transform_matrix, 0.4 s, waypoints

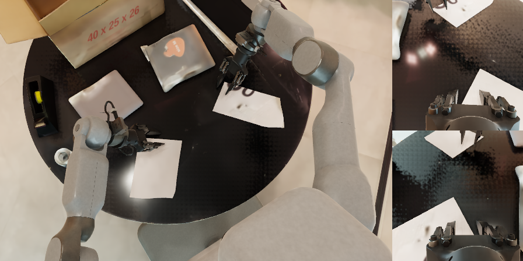R 492 -299 22, -22 60 -77, 97 20 -12, 43. L 455 -19 20, -22 -61 -77, -97 19 13, 43. Camera 139 35 1321, 20 -13 -97, -53 -85 0
right matrix: -0.083 0.973 -0.216 0.492 0.771 0.200 0.605 -0.299 0.631 -0.116 -0.767 0.022; gripper: 0.043
left matrix: -0.070 -0.974 -0.217 0.455 -0.773 0.190 -0.606 -0.019 0.631 0.125 -0.766 0.020; gripper: 0.043

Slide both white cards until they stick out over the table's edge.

right matrix: -0.082 0.973 -0.215 0.491 0.770 0.198 0.606 -0.297 0.633 -0.116 -0.766 0.012; gripper: 0.042
left matrix: -0.066 -0.974 -0.216 0.453 -0.772 0.187 -0.607 -0.017 0.632 0.127 -0.765 0.010; gripper: 0.042
